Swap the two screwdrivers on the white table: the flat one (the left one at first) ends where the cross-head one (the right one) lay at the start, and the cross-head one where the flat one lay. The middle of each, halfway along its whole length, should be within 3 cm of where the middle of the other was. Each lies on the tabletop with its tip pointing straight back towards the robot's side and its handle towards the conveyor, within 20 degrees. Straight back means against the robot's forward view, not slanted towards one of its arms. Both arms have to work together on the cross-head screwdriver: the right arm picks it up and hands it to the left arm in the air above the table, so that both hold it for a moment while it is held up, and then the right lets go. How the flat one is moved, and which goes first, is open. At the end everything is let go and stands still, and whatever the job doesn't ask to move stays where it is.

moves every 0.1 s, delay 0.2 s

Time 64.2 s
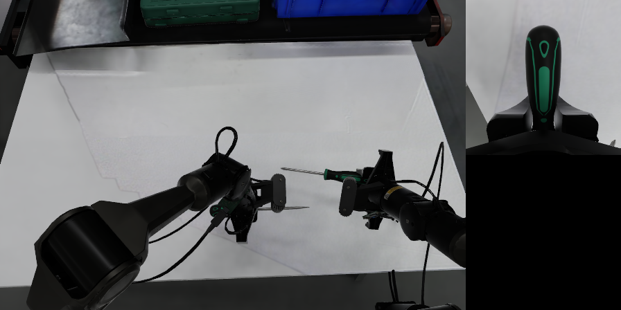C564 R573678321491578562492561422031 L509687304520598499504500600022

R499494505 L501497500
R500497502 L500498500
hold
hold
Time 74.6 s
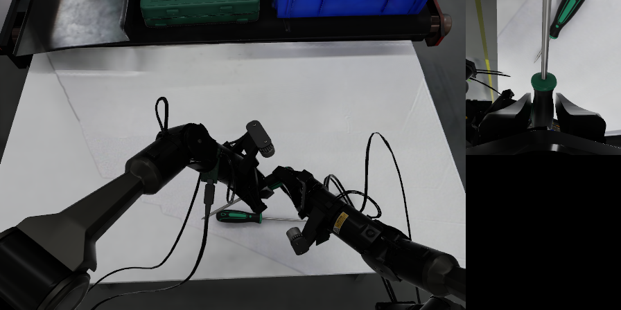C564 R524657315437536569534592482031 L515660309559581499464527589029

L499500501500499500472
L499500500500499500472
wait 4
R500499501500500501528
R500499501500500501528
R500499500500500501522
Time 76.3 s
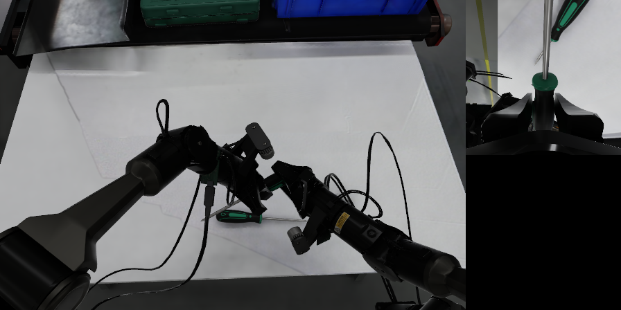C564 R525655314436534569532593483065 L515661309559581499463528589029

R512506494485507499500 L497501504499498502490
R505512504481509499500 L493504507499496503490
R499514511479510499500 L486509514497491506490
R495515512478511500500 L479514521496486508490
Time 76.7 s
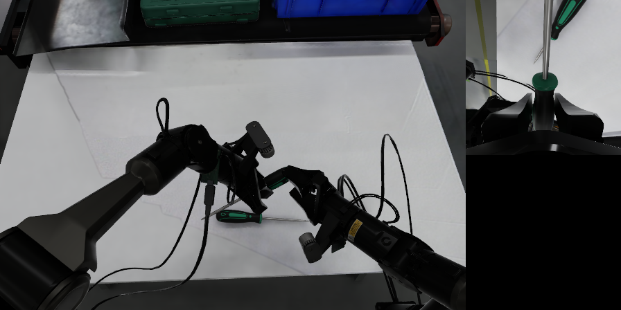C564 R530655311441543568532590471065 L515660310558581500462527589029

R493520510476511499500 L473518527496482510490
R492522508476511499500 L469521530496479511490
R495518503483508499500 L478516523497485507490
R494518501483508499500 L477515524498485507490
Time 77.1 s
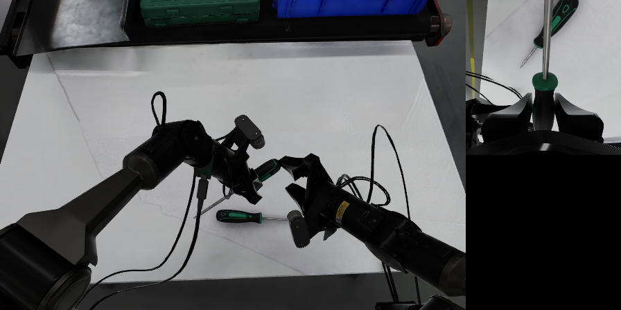C564 R528657315448556564528583451065 L508663314551586505448526581029

R492519500481509498500 L473515527499483508490
R493516499484507498500 L478512522500486506490
R492517497483507498500 L475513525500484507490
R491519496482507497500 L472515527500483508490
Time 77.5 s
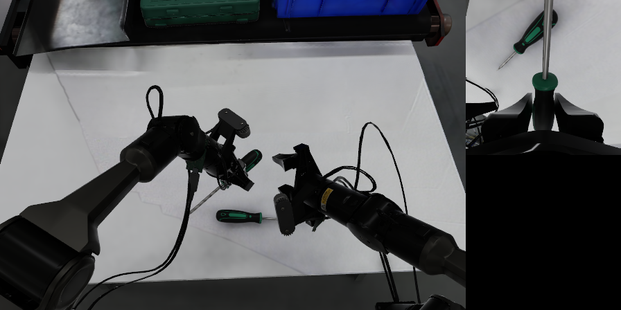C564 R524662317454568557520571432065 L499668321541590510431524568029

R493516495485506497500 L476513523500486506490
R492518492483507497500 L473513525501485507490
R490519490481508497500 L469513528502483507490
R493516490485506497500 L475510523502486506490
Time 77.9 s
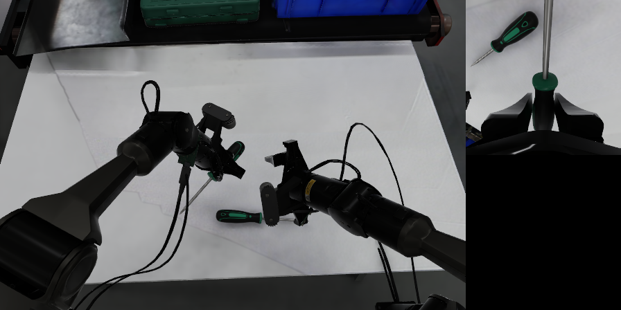C564 R521666317459576550516560422065 L492671326534593514420520557029

R491517487483506497500 L472511525503485506490
R489519485481507497500 L468511528504483507490
R491516485483506497500 L473509524504486506490
R491517481482506496500 L470510526504485507490
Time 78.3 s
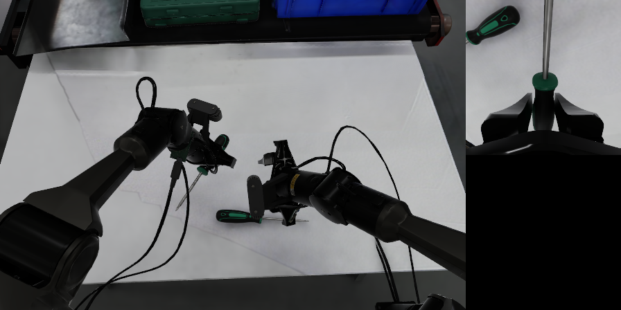C564 R517670316464584541510547412065 L484674332525595519410516541029

R489518479480506495500 L467511528505484507490
R491515480483505496500 L471509525505486506490
R491516476482505495500 L469509526505486506490
R490516474480505495500 L467509527506485506490
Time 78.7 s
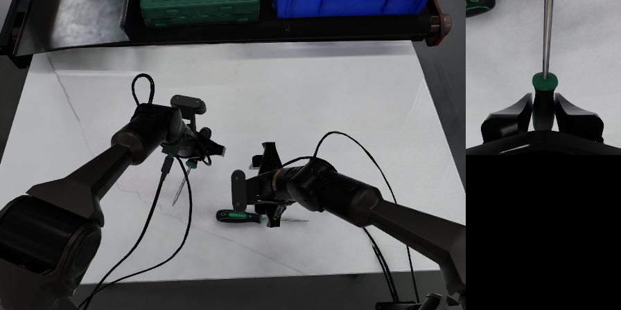C564 R512675313469590529504532405065 L475677338516596523404510525029

R491514475482505495500 L470508525506487506490
R493513474483504495500 L472509524506489506490
R495511474485503495500 L475508523506491505490
R496509475485502495500 L477508522506492504490
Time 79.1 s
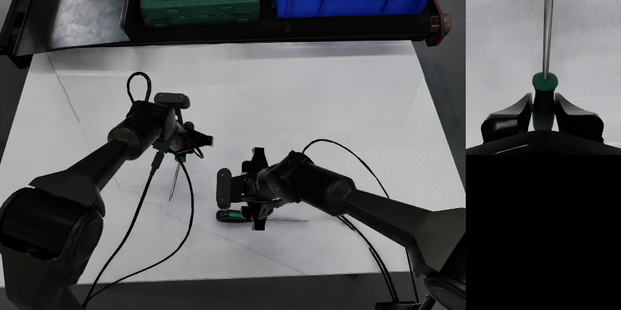C564 R507679310473594518498518402065 L467680342507596527401505509029

R498507475487501495500 L480506519506494504490
R501505477488500496500 L483504517505496504490
R502504478490500496500 L487503515505498504490
R503504478491500496500 L489503514505499504490
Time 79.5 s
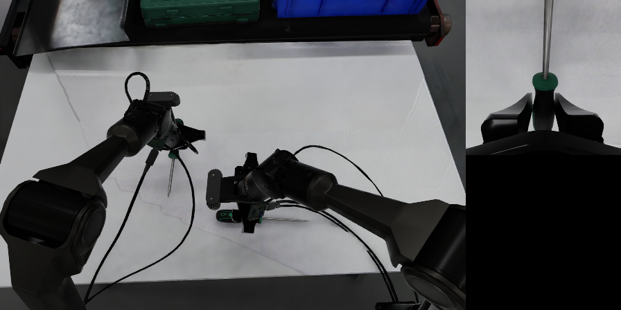C564 R504682307475596511495510401065 L462683346503596529400503499029

R503503479491499496500 L490504513505499503490
R503503479491499496500 L490504513505500503490
R503503479491499496500 L489504513505500503490
R504502478491499496500 L490503513505500504490
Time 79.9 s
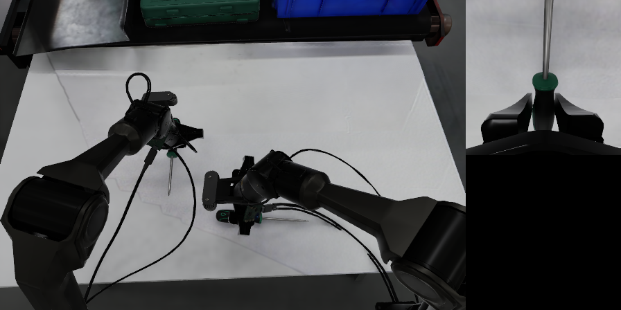C564 R502685306476597508493507400065 L461685347501596529400502496029

R505499479492499496500 L491501511505501504490
R506497480493498496500 L493499510504502503490
R507496481493498497500 L494497509504502503490
R508497482494498497500 L494497508504502503490
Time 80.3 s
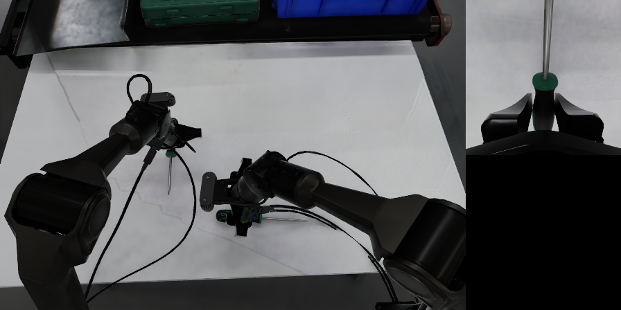C564 R501686306476597506492505400065 L459687349500595530400501494029

R508497482494498496500 L495497507504502503490
R508497484495498497500 L495497507504502503490
R506497487496498498500 L495498506503502502490
R504497492497499499500 L497498504
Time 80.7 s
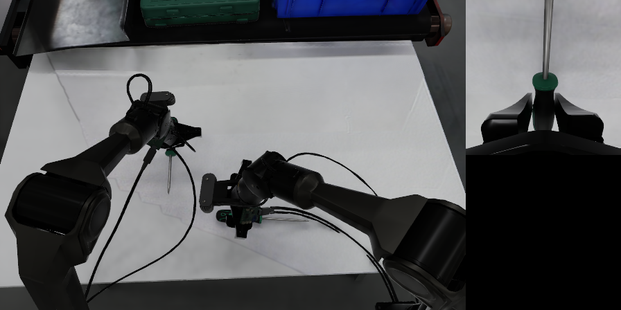C564 R502686303478598503493501400065 L459687350499595532400500495029

R503498495 L498499502
R502500497
hold
hold
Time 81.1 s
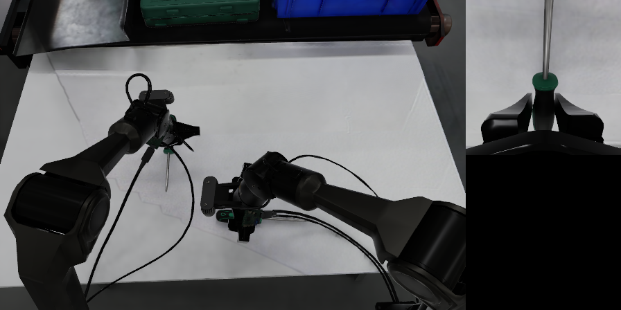C564 R503685301479598501493499400065 L458686351498594533400500495029

hold
hold
R499506501500499500500 L500505502
R497513501 L500509504
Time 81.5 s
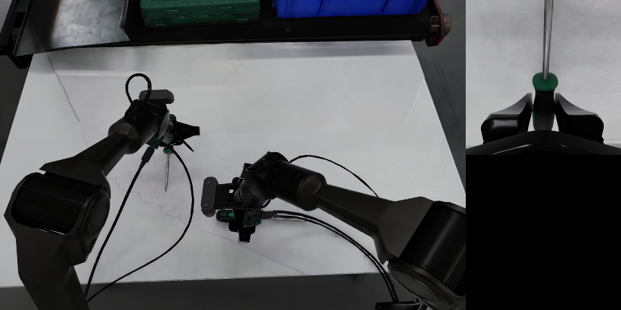C564 R503685301479598500494499400065 L458686351498594533400500496029

R494523502500497500500 L500516506
R492533503500496500500 L501520509
R493534503500496499500 L501520509
R494530502501497499500 L501518509
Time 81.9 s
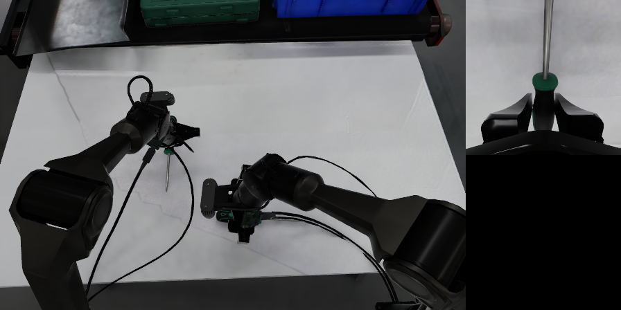C564 R502689301479598500497499400065 L458691352498595532400500496029

R496519502 L500513507
R497511502 L500508506
R498506501 L501503504
R499505501 L500503503
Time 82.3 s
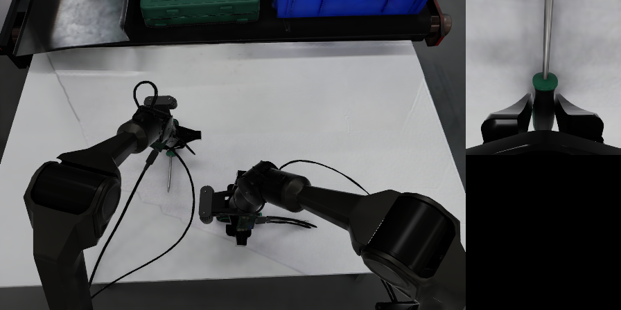C564 R501696301479598499499499400065 L458696354498595532400499497029

R499505501 L500503502
R499505501 L500503502
R500504501 L500503502
R500502501 L500502502
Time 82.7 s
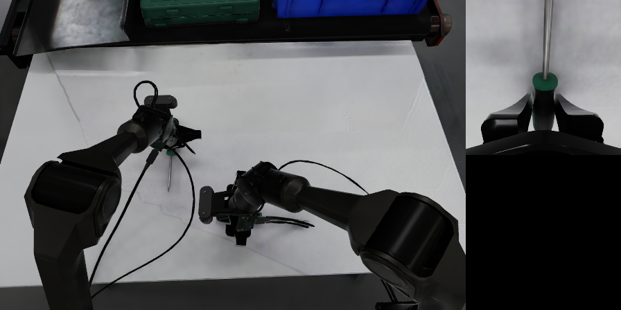C564 R501696301479598500499499400065 L458696354498594533400499497029

R500501500500500500460 L500502501500500500530
R500500500500500500460 L500502501500500500530
R500500500500500500460 L500502500500500500524
R500500500500500500468 L500499499500500500506
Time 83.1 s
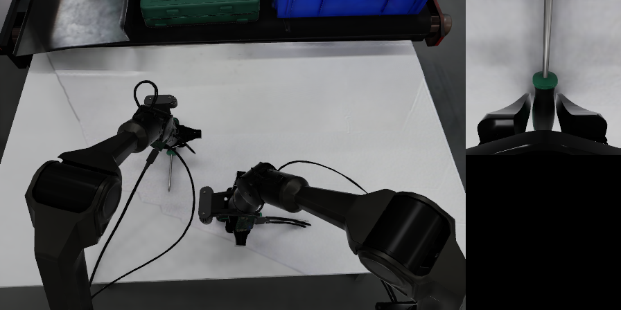C564 R501697302479598500499500400032 L458697355498594533400500497053

R500500500500500500470 L501499498
R500500500500500500470 L500499498
R500500500500500500470 L500499498
R502491500 L500491495
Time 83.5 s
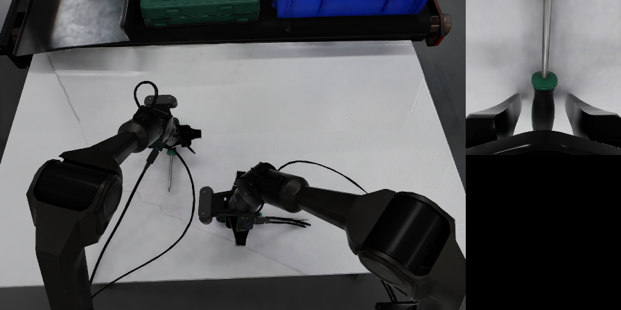C564 R501697301479598500499500400030 L458697355498594534400500497058

R504482500 L500483492
R515471508499506500490 L496467486
R525460517500512500490 L492455481
R532463526501517500490 L483456480
R533470528501519500490 L475463482
R529478524501516500490 L474474485
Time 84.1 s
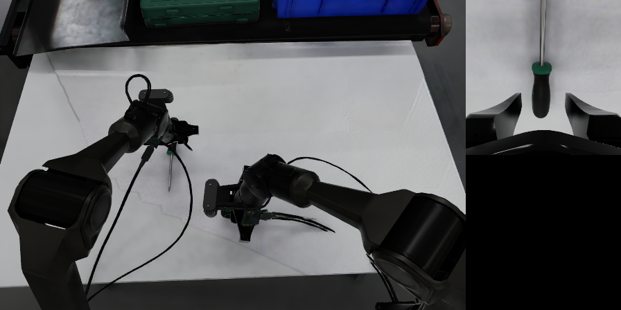C564 R506688305479598500490498401030 L456684352498594535400500496058

R531482523500517499490 L478482487
R535484524500519499490 L481487489
R530487520500516499490 L486492491
R532487520501517499490 L492497493
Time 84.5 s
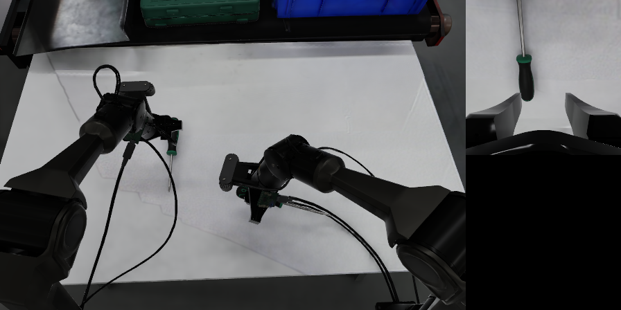C564 R515684312480598504471498404030 L448675349498594535400499496058

R534488520501518499490 L498501494
R529489517501516499490 L500503494
R532490518501517500490 L500503495
R536490518501519500490 L501502496
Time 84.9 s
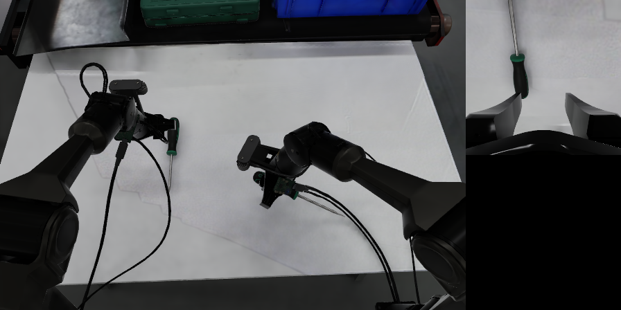C564 R523681319482598508453498412030 L446674348498594535400499497058

R530491515501515499490 L501502496
R533492516501517499490 L500502496
R536492516501519499490 L500501497
R530493513501515499490
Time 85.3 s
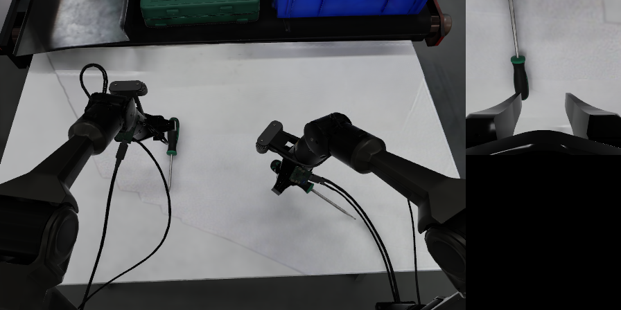C564 R532680323484598510438498421030 L446674347499594534400500497058

R533493514501516499490
R537494514501518500490
R532494511501516500490
R535494511502517499490
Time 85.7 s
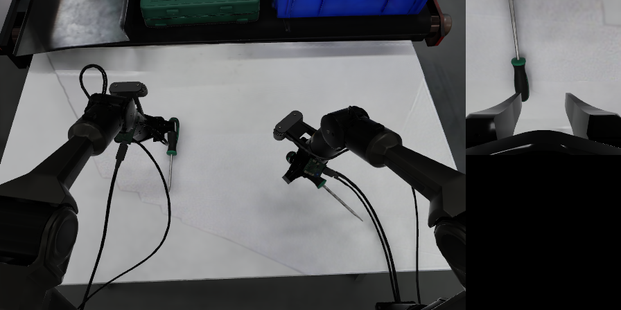C564 R541680328486598513425498434030 L446674347499594534400500497058

R538495512502519499490
R531495511502515499490
R534496512503516499490
R538497512503518499490
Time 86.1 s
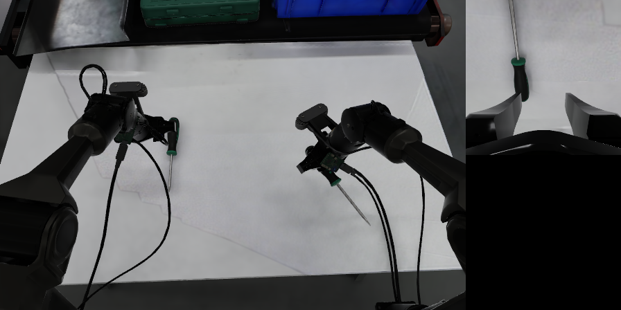C564 R551680330489598514413498450030 L446674347499594534400500497058

R531497511503515499490
R535498510503517499490
R536499510503517499490
R532499509503515499490
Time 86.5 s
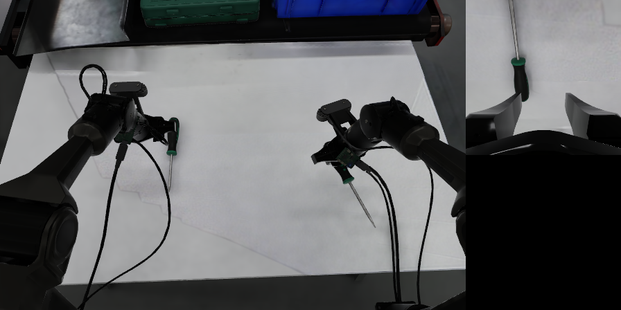C564 R560680333492598516406498466030 L446674347499594534400500497058

R529500508503513499490
R526502507503512499490
R524503506503511499490
R522503506503509499490
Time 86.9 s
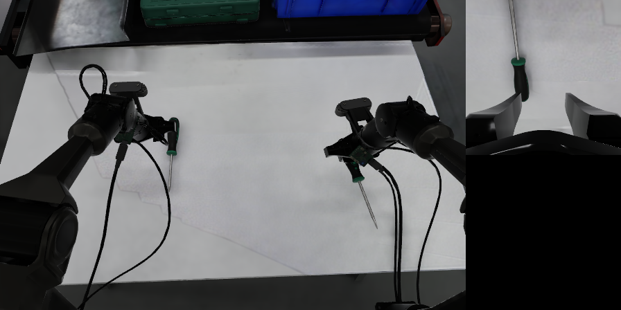C564 R568682334494598518402498481030 L446674347499594534400500497058

R517502506502506498490
R514503506502505498490
R512505506501504498490
R511507506501504499490
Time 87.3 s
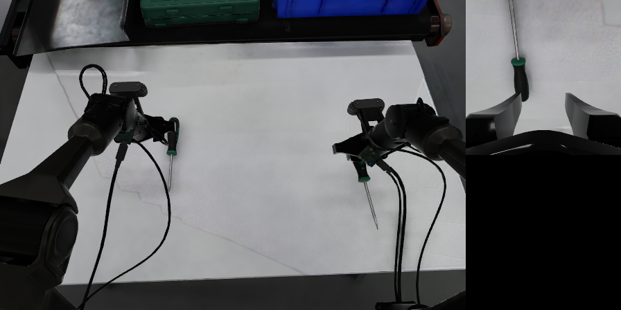C564 R572682335496598519401498489030 L446674347499594534400500497058

R511507505501503499490
R511507505502503498490
R509506505502503498490
R508504504
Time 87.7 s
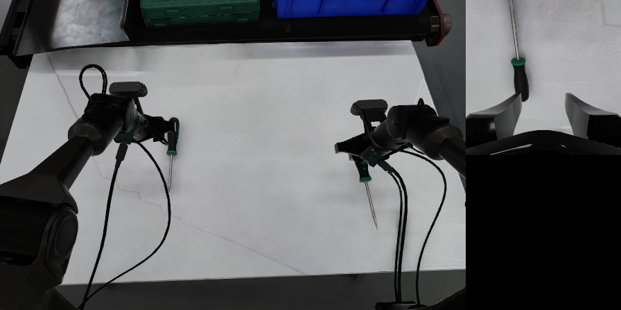C564 R574685336496598519400498493030 L446674347499594534400500497058

R507501504
R506500504
R506500504
R506500504
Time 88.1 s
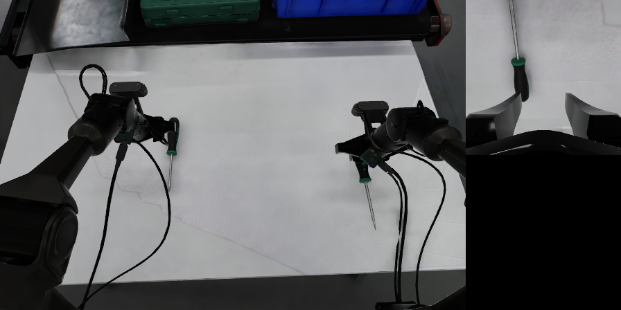C564 R575686336497598520400498494030 L446674347499594534400500497058

R505500504
R503500503
R501499502
R501499502
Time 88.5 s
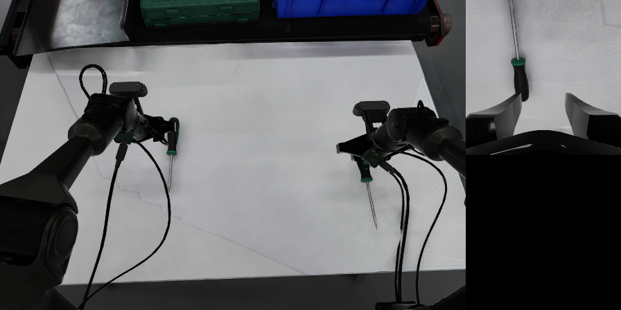C564 R576686336498598520400500494030 L446674347499594534400500497058

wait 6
R500505502
R499511503
R499520505
R500526506
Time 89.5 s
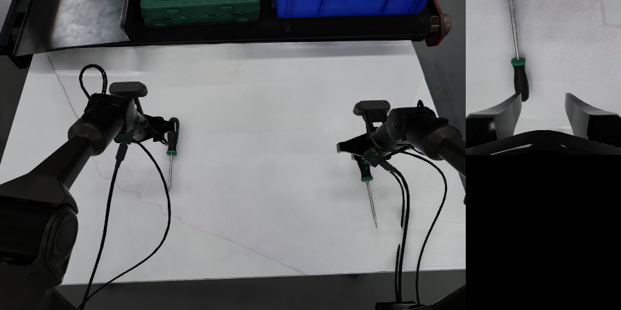C564 R576687337499598521400500495030 L446674347499594533400500497058

R500525504
R500522502
R500513499
R500506498
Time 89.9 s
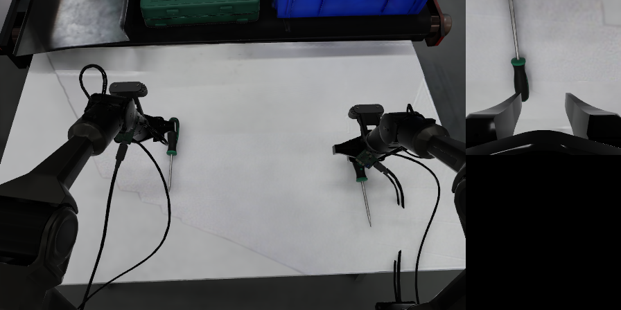C564 R576695340499598521400500495030 L446674347499594533400500497058

R500502497
R500501497
R500501496
R500501496
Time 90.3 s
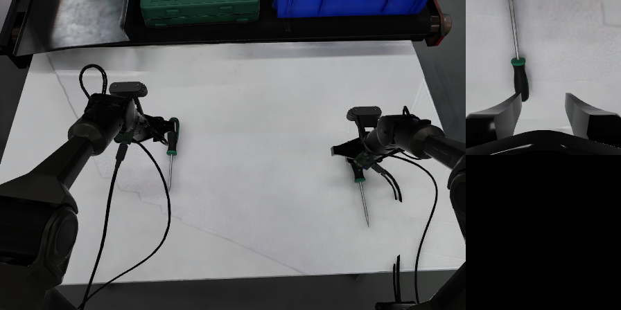C564 R576696340499598521400500495030 L446674347499594533400500497058

R500501497499500500528
R500500498499500500528
R500500499500500500523
R500500499500500500505
hold
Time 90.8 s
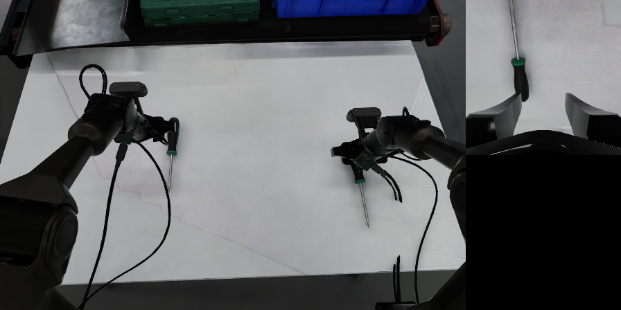C564 R576697339499598521400500494057 L446674347499594533400500497058

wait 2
R500491498
R500482496
R503467492
R506456487
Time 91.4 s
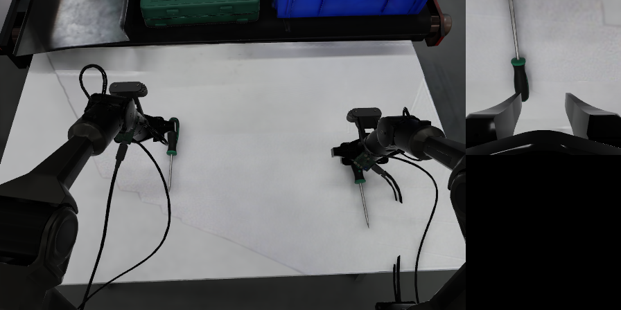C564 R576696339499598521400500494057 L446674347499594533400500497058

R516453484
R525454483
R525465485
R521475487
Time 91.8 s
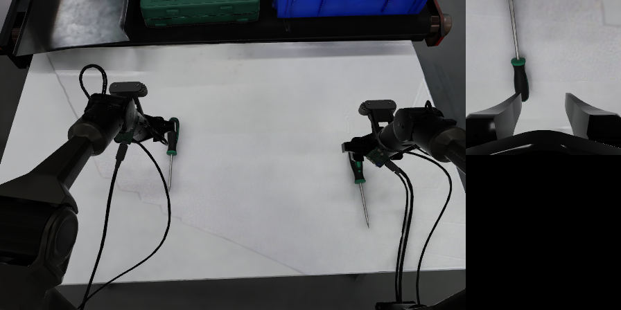C564 R581681335500598522400501495057 L446674347499594533400500497058

R510487493
R502494497
R498498500
R497498501
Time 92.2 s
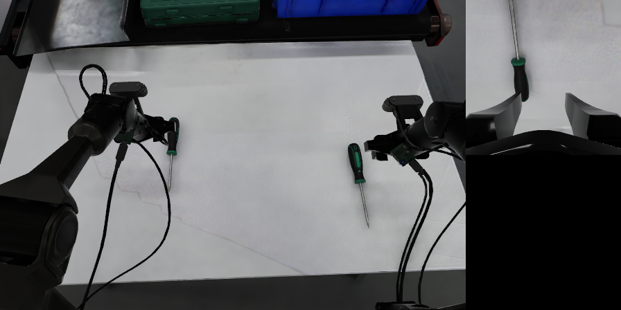C564 R587675332500598521400501495057 L446674347499594533400500497058

R497498501
R497498501
R498499501
hold
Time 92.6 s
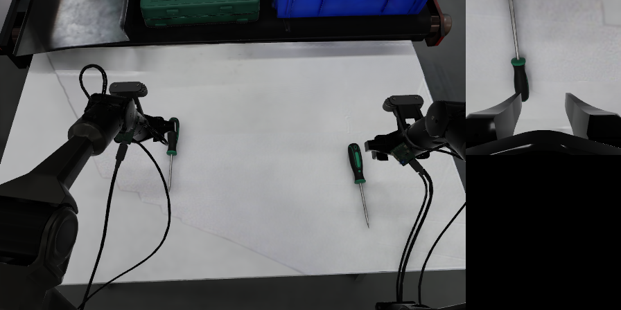C564 R587674332499598521400500494057 L446674347499594533400500497058

hold
hold
hold
hold
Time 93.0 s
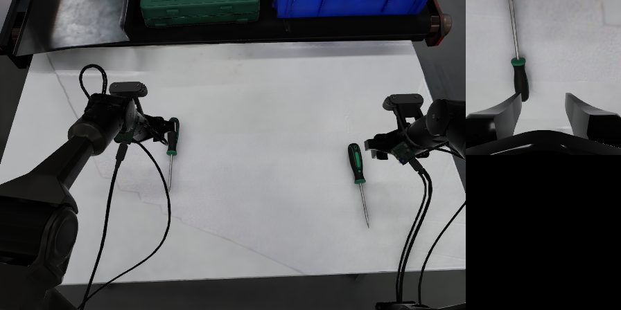C564 R587674332498598521400500494057 L446674347499594533400500497058

hold
hold
hold
hold
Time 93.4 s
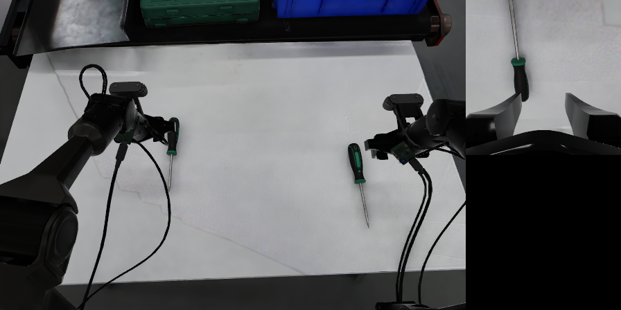C564 R587674332498598521400500494057 L446674347499594533400500497058

hold
hold
hold
hold
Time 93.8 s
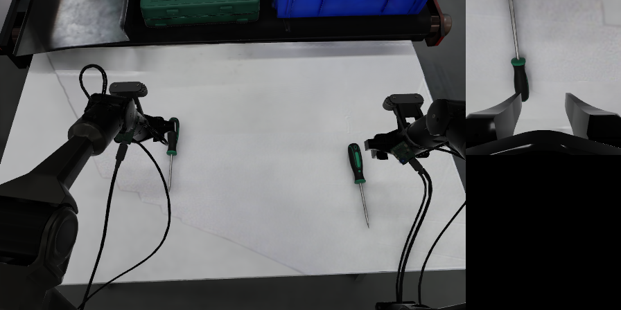C564 R587674332498598521400500494057 L446674347499594533400500497058

hold
hold
hold
hold
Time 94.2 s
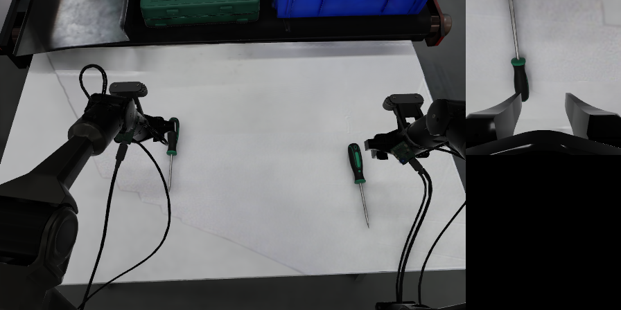C564 R587674332498598521400500494057 L446674347499594533400500497058

done
